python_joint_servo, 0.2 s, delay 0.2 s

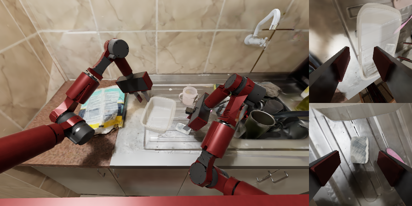R joints 141 -121 -63 -99 -29 128 -84, 492 -169 60, 15 31 -94, 90 -44 0, 66. L joints -146 -107 124 -68 -40 106 -34, 608 50 111, -4 -38 -92, -31 -87 37, 40. Torso joints 561. Base. Head 0 45. Camera 96 -2 586, 71 0 -70, -1 -100 0
right.servo_j([2.455, -2.118, -1.093, -1.720, -0.513, 2.239, -1.463])
right.gripper.move(0.066)
left.servo_j([-2.547, -1.876, 2.165, -1.189, -0.703, 1.853, -0.599])
left.gripper.move(0.040)
torso.move(0.561)
base.move(0.000, 0.000, 0.000)
head.move(0.000, 0.784)

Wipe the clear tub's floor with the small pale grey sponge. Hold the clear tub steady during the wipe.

finish()
